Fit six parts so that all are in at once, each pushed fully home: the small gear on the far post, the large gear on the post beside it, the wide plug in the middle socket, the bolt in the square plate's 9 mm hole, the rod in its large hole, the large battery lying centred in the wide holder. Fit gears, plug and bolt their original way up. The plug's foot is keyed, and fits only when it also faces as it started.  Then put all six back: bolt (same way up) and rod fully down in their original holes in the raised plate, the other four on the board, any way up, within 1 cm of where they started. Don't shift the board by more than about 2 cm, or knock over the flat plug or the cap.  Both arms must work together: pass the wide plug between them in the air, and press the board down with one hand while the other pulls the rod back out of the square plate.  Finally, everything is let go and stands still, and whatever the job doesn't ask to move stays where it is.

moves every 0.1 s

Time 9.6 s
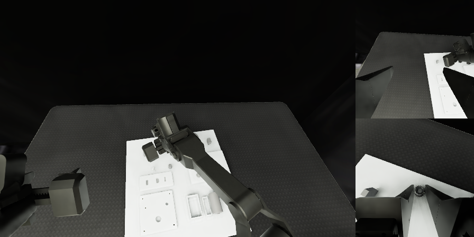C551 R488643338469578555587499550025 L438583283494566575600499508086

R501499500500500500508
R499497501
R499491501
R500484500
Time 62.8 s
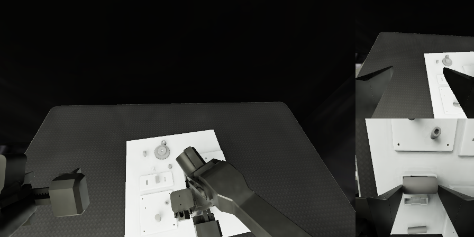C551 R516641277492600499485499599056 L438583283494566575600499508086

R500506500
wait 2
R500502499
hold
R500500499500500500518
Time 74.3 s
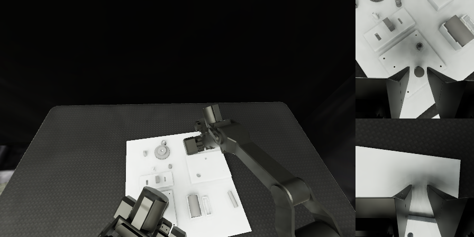C551 R529647337487590541596501528025 L487639270520591536587500451030

R500506499 L500500500500499500480
R500507499 L500500500500500500480
R500507499 L500500500500500500493
R500507499 L500500500500500500495
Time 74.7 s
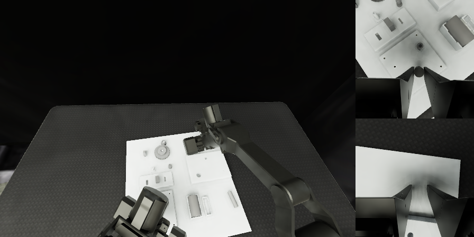C551 R529647337487590541596501528025 L487639270519591536588501452014

R500507499 L500500500500500500495
R500507499
R500506499 L500497500500500500505
R500507499 L500493500
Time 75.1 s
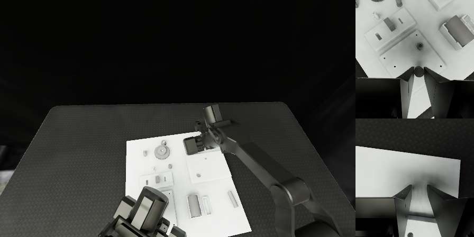C551 R529647337487590541596501528025 L487638270519591536588501452014

R500507499 L500488500
R500507499 L500485500
R500507499 L500484500
R500507499 L500485500
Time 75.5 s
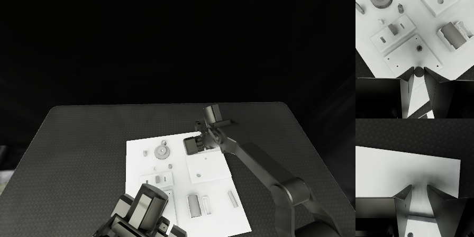C551 R529647337487590541596501528025 L487633270519591536588501452014

R500506499 L501489500
R500507499 L500495501
R500506499
R500506499
R500507499
R500506499
R500506499
R500507499
R500507499
R500506499
R500506499
R500507499
R500507499
R500506499
R500500499
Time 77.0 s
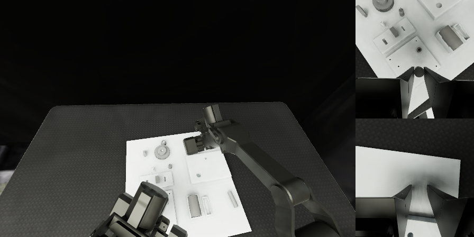C551 R529647337487590541596501528025 L487631270519591536588500452014

R500494499
R501491500
R500489500501500500500
R500492501
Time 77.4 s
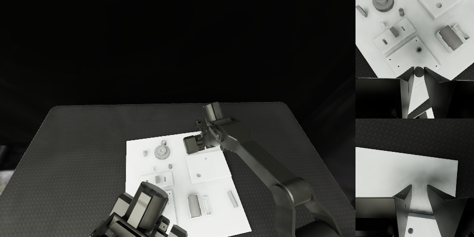C551 R529645337488591540596501528025 L487631270519591536588500452014

R500497501
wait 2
R501497499
R505491498502498500500
R510484496503495500500
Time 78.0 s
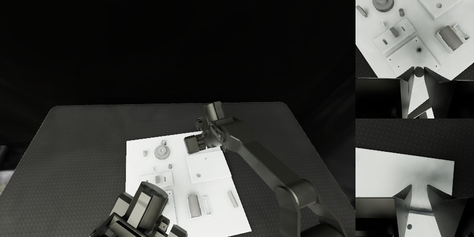C551 R531642336487590542596500529025 L487631270519591536588500452014

R517475494506493499500
R520468490508492498500
R524465485510490497500
R527463480511489497500
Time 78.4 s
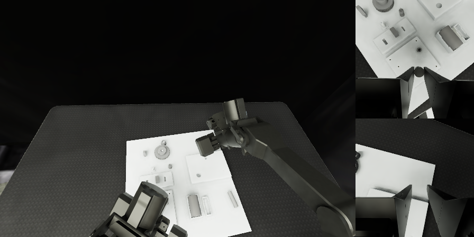C551 R538631333484586548592495539025 L487631270519591536588500452014

R529461475513488496500
R530461470514487494500
R530464465515487492500
R530468461516487491500
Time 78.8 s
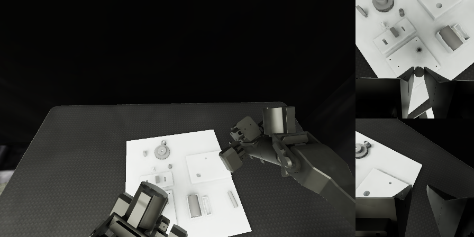C551 R550615321481577561583480552025 L487631270519591536588500452014

R527474458517487490500
R525479456517488489500
R521484455517489488500
R519490456516490487500
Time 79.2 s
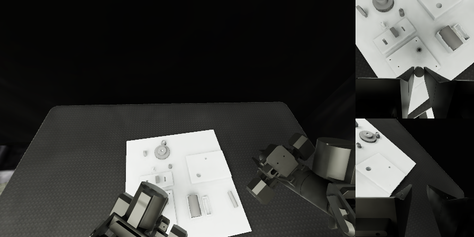C551 R561605302479563575567453558025 L487631270519591536588500452014

R516496459516491487500
R512500463514492487500
R509502468513493488500
R507504473511494489500
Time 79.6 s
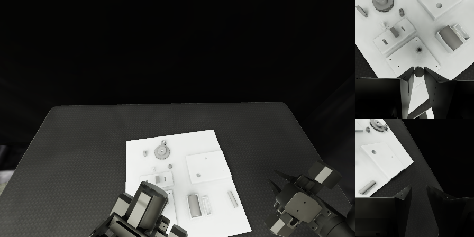C551 R565605288480551584551432553025 L487631270519591536588500452014

R506505478509495491500
R503504485506496493500
R501503491504498496500
R500501496
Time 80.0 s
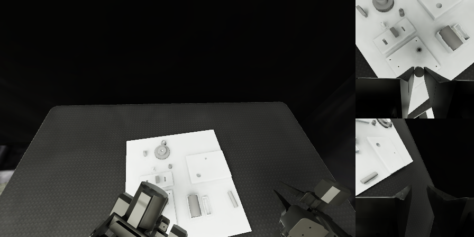C551 R566606282480546587543425550025 L487631270519591536588500452014

hold
hold
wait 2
L503498502
L509496509
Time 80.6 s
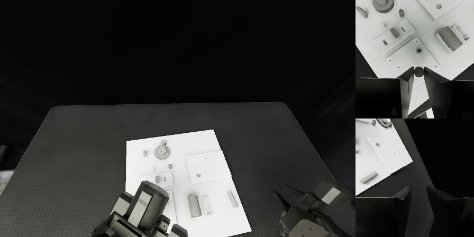C551 R566606282480546587543424549025 L488631271520591536588500452014

L517493520500501500500
L524491529501502500500
L530492535501503500500
L536494538501504500500
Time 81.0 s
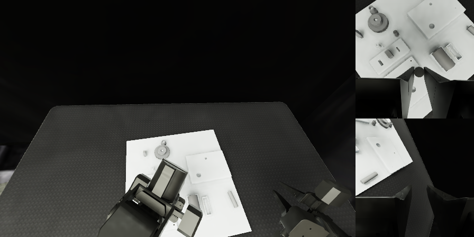C551 R566606282480546587543424549025 L498628282521591536586500449014

L538497540501504500500
L539501538501503500500
L538505535501503500500
L534507530
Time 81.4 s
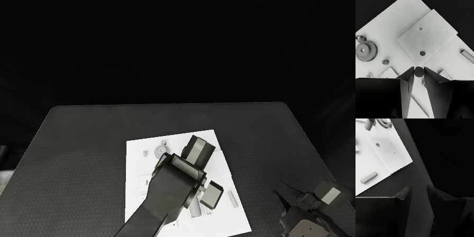C551 R566606282480546587543424549025 L514629297523590536583501444014

L529509523500502500500
L522507517500502500500
L513506510
L505503504
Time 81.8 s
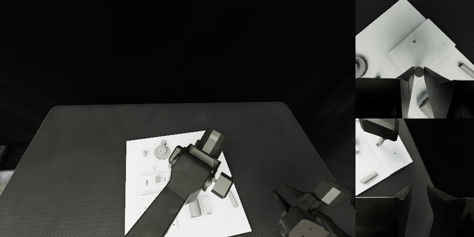C551 R566606282480546587543424549025 L522632302523591535582501443014

hold
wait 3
L499502500
L499503501
L500505500
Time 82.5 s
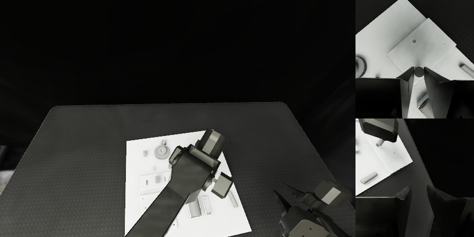C551 R566606282480546587543424549025 L522633303523591535582501443014

L500505501
L500505501
L500504500
hold
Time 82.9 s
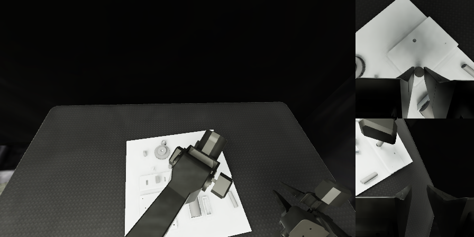C551 R566606282480546587543424549025 L522635303523591535582501443014

hold
hold
L499501499500501501500
hold
hold
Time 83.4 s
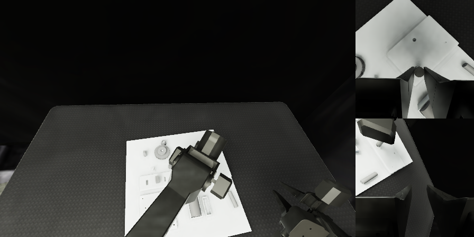C551 R566606282480546587543424549025 L522635303523591535582502442014

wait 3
L500501500
L500503500
L499505501
L500504501
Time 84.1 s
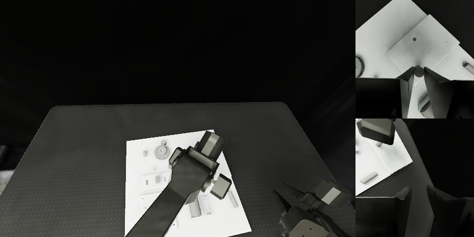C551 R566606282480546587543424549025 L521636303523591535582502442014

L500503501
L500505500
L500506500
L500506501
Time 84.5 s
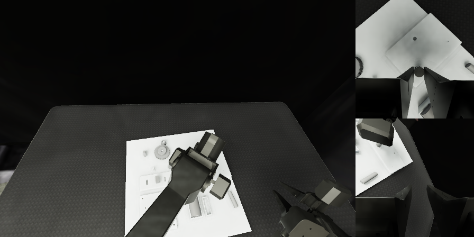C551 R566606282480546587543424549025 L521637303523591535582502442014

L500506501
L500506501
L501505500
L500504500
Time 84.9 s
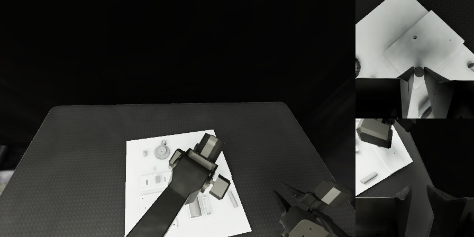C551 R566606282480546587543424549025 L521639303523591535582502442014

hold
hold
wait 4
L501500500499499500516
L500499500499499500516
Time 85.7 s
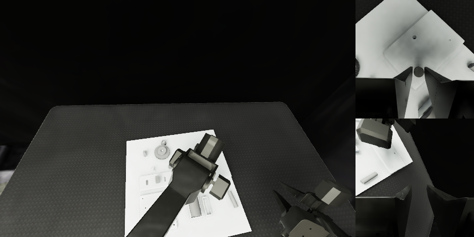C551 R566606282480546587543424549025 L522639303523591535582502442026

L500499500500500500510
L500496501
L501491500
L500485501
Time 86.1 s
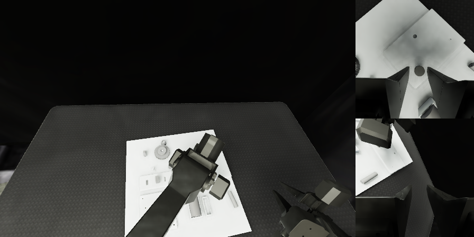C551 R566606282480546587543424549025 L521638303522591535582502443031

L500482501
L500486501
L500488500500500500495
L501486500500500500495
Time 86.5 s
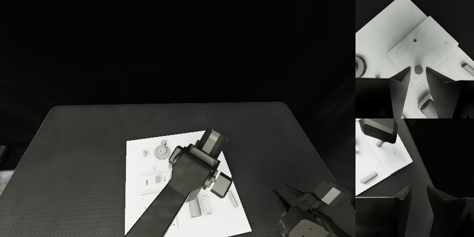C551 R566606282480546587543424549025 L521633303522591535582502443025

L500489501
L500495501
L500497501
L501498500
hold
L500498501
hold
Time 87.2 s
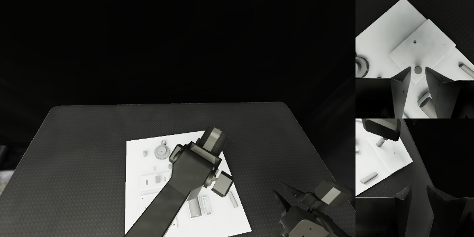C551 R566606282480546587543424549025 L522632303523591535582502443024

hold
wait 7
L497500500501498500500
L490502500501493500500
L480504500501487499500
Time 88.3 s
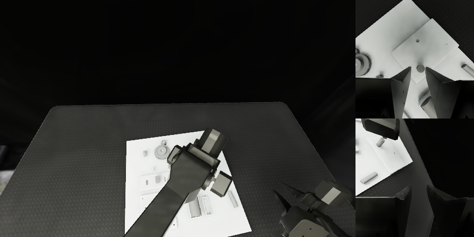C551 R566606282480546587543424549025 L519632303520591537585502448024

L470505500502481499500
L462507497503477499500
L456508495504474499500
L454508492504473498500
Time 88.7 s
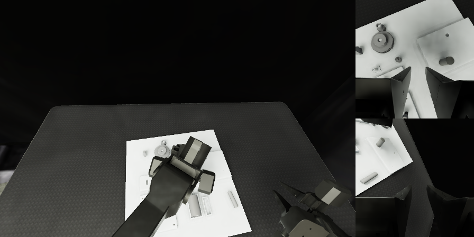C551 R566606282480546587543424549025 L506634302509589545596503473024

L454509489505473498500
L457508488506475498500
L462507488505479498500
L471505489504484498500
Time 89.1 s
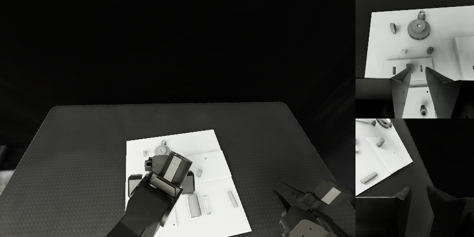C551 R566606282480546587543424549025 L487637297493585553599502510024

L482504493503490499500
L493501498502496499500
hold
hold
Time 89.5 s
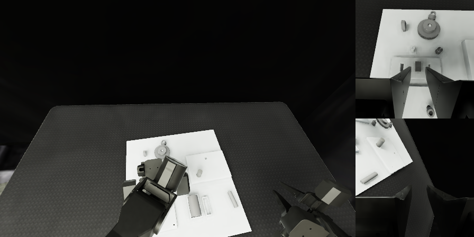C551 R566606282480546587543424549025 L484637296491583554599500516024

hold
hold
L500505499
L500510499
L500512500
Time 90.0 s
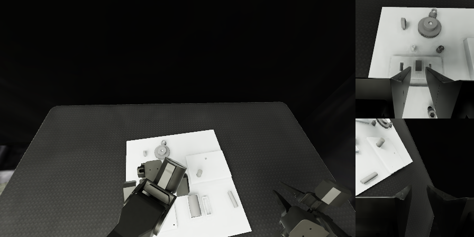C551 R566606282480546587543424549025 L484640296491583555599500516024

L500511501
L501510501
L501508501
L500507500
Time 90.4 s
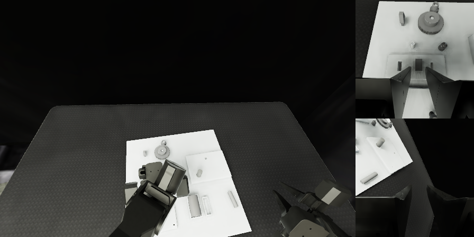C551 R566606282480546587543424549025 L484643296491583554599500516024

L500504500
hold
L500500500500500500484
L500500500500500500484
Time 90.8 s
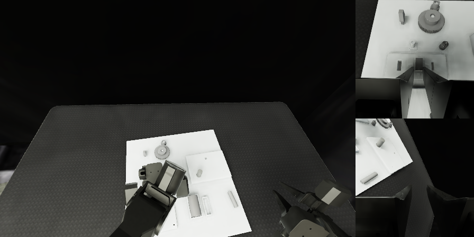C551 R566606282480546587543424549025 L484644296491583554599500516012

L500500500500500500494
L500500500
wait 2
L500496500
L500493500
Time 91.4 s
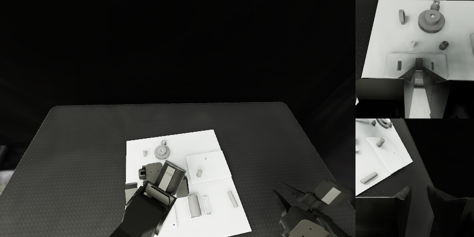C551 R566606282480546587543424549025 L484643296491584554599501516010

L500488501
L500485500
L500484500
L500490500
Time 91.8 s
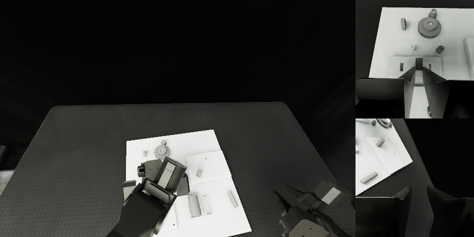C551 R566606282480546587543424549025 L484638296491583554599501516010

L500496500
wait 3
L500499500
L501498499500503500500
L503495497501507500500
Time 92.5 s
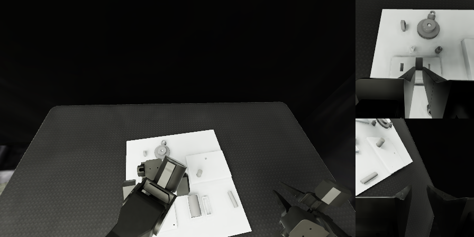C551 R566606282480546587543424549025 L485637296492583555599500513010

L505493495501511501500
L505492493502514502500
L506490491503516503500
L508489489503519503500
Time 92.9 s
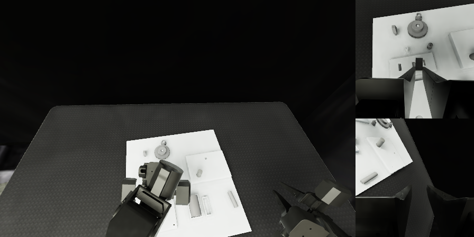C551 R566606282480546587543424549025 L486634294500582557600502497010

L509487488504521503500
L510485487506523504500
L509484485507525505500
L510484484509526506500
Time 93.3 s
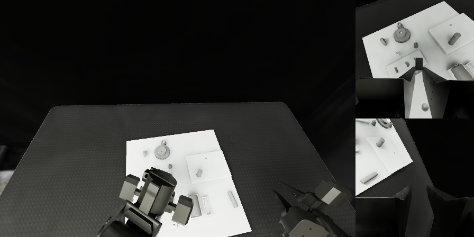C551 R566606282480546587543424549025 L490628289515578560594508466010

L510484482510527506500
L510483481512527506500
L509483480514527507500
L509484479515527508500
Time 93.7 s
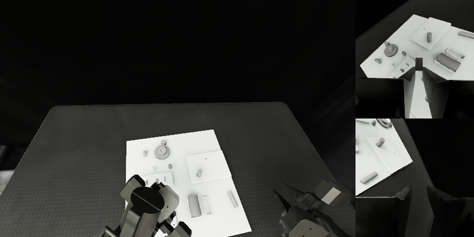C551 R566606282480546587543424549025 L494622281533571562573522436010

L509485479516526508500
L509486478516525508500
L508487479517524507500
L507488479518523507500
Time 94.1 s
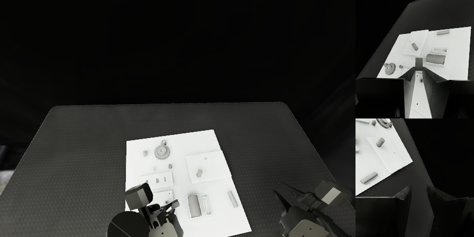C551 R566606282480546587543424549025 L497615272551560562540547421010

L506489479518521507500
L505489481517519507500
L504491482516516506500
L503493484515514505500
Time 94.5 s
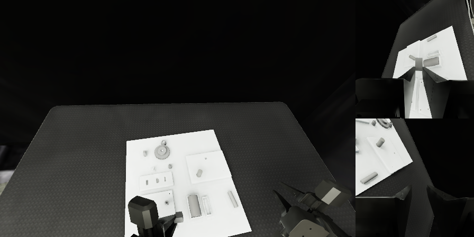C551 R566606282480546587543424549025 L499611265563550559516566427010

L503494487513512504500
L502496489510509503500
L502496492507506502500
L501499495504504502500
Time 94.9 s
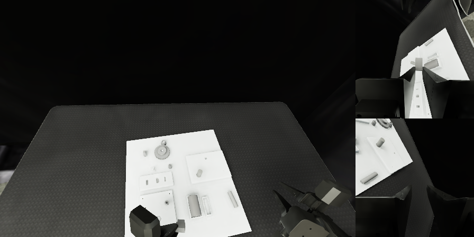C551 R566606282480546587543424549025 L500609262568545557505576435010

L501499498
hold
hold
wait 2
R495500500500498500500
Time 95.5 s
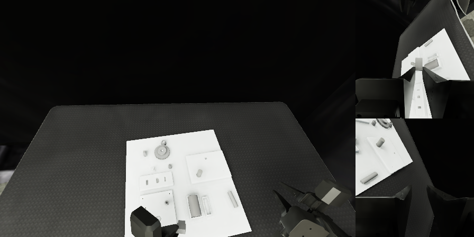C551 R566606282480546587543424549025 L500609261569545557503576436010

R481500499500494500500
R462500496500487500500
R447501491500481500500
R437502484500477500500
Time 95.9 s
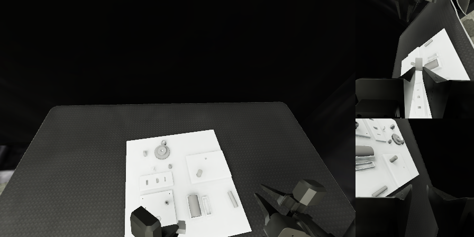C551 R550606280463545581532424557025 L500609261569545557503576436010

R430501477500475500500
R429501469500473500500
R433501464500474500500
R442501461499476500500
